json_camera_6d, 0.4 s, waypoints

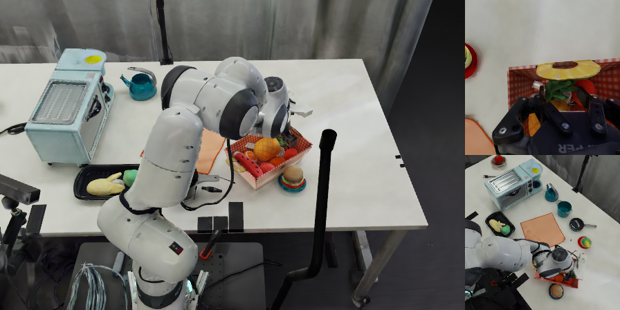R 189 -53 1483, 21 45 86, 57 66 -49, 63. Camera 1157, 0 -65 -76
{"arm": {"position": [0.189, -0.053, 1.483], "rotation": [0.790, -0.601, 0.120, 0.574, 0.658, -0.488], "gripper": 0.063}}

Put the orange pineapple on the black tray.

{"arm": {"position": [0.188, -0.054, 1.485], "rotation": [0.788, -0.604, 0.120, 0.577, 0.657, -0.485], "gripper": 0.060}}
